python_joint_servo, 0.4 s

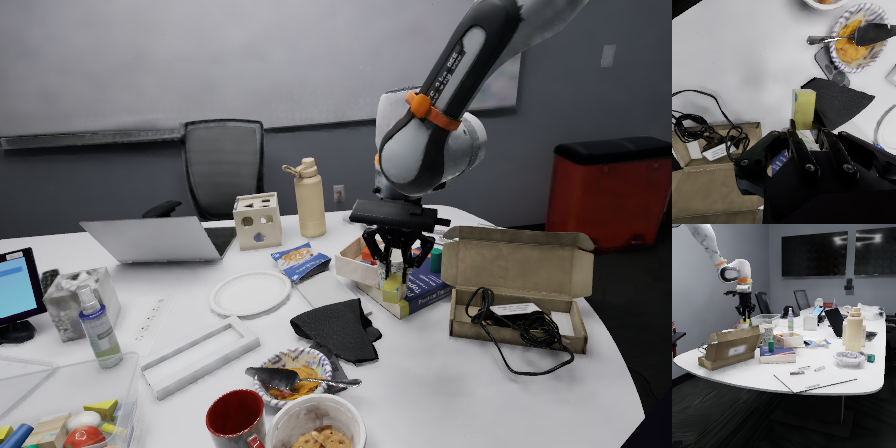R joints 18 21 -4 -129 6 153 65, 533 140 184, 4 4 -100, 83 56 5, 29. Camera 21 593 607, 77 -49 -41, -56 -82 -8
arm.servo_j([0.322, 0.361, -0.065, -2.254, 0.099, 2.677, 1.132])
arm.gripper.move(0.029)

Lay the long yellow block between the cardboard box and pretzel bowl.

arm.servo_j([0.366, 0.336, -0.051, -2.404, 0.081, 2.809, 1.141])
arm.gripper.move(0.000)
